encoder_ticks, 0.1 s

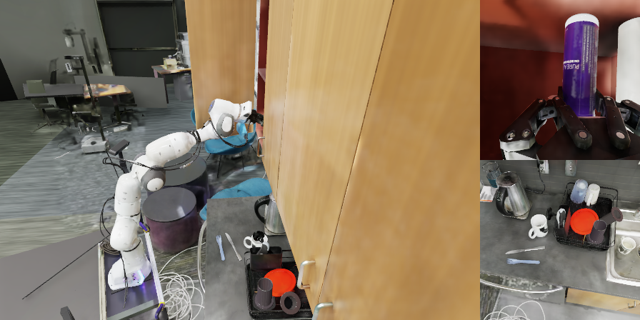R joints -18 14 23 -69 -33 147 27, 802 -15 651, 91 -19 -36, 20 98 -2, 48. Camera 81 -1112 1205, 37 77 -51, 90 -43 0
1844,2205,2311,1267,1670,3725,2361,48

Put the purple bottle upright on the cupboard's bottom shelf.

1853,2216,2301,1255,1644,3729,2392,8
